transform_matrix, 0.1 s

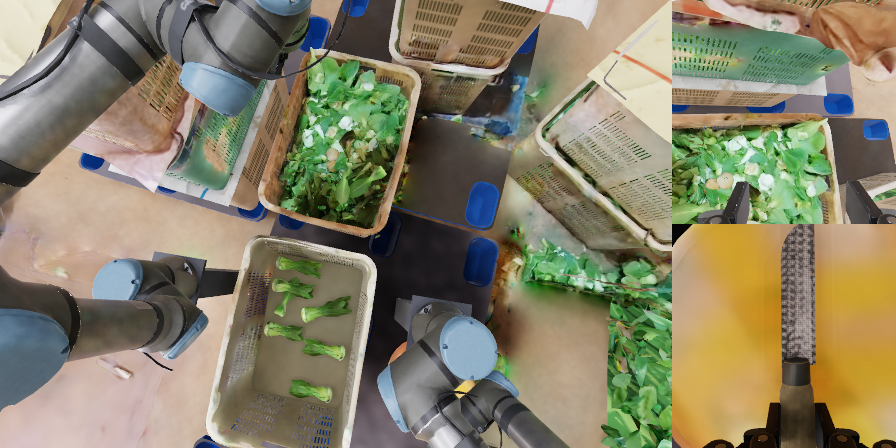R -297 -500 417, 0 3 -100, -1 -100 -3, 25. L 522 71 1025, 45 29 -84, 89 -19 41, 65. Camera 99 -133 1533, 17 8 -98, 16 -99 -6
right matrix: 1.000 -0.008 0.001 -0.297 -0.008 -0.999 0.035 -0.500 0.001 -0.035 -0.999 0.417; gripper: 0.025
left matrix: 0.045 0.893 0.448 0.522 0.936 -0.194 0.293 0.071 0.349 0.407 -0.844 1.025; gripper: 0.065

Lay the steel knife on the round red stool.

right matrix: 1.000 -0.009 0.000 -0.297 -0.009 -0.999 0.034 -0.500 0.000 -0.034 -0.999 0.412; gripper: 0.000
left matrix: 0.046 0.893 0.448 0.522 0.936 -0.195 0.293 0.071 0.349 0.406 -0.845 1.025; gripper: 0.066
